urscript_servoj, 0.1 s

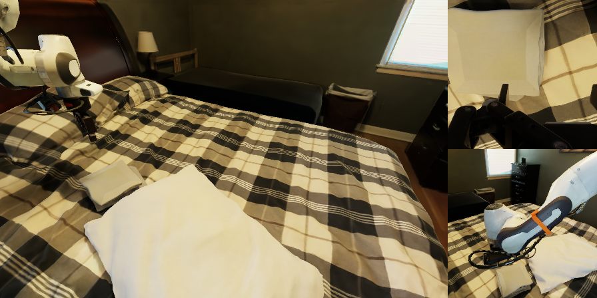R joints 18 37 19 -98 -16 133 59, 556 378 190, -1 0 -100, 26 96 0, 88. Camera 176 -396 605, 75 38 -54, 47 -88 4
servoj([0.3082, 0.6427, 0.3286, -1.7151, -0.2804, 2.3198, 1.0230])
rq_move(0)

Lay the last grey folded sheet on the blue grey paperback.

halt
